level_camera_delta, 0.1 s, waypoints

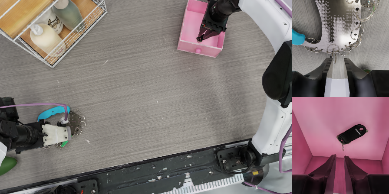R 212 692 350, -11 99 13, 94 15 -30, 16. L -363 697 -20, 1 100 -4, 20 -4 -98, 16. Camera 745, 1 99 17, 100 -1 0

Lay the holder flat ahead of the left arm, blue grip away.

R501466497499500500501 L500461506504501501499
